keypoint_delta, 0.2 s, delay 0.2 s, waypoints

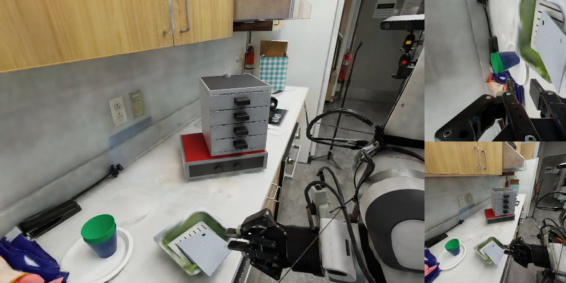R 32 384 301, -86 32 41, 21 93 -30, 26. Camera 545, -1 47 88, 100 3 0

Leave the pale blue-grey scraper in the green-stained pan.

R502491503502503503500495508
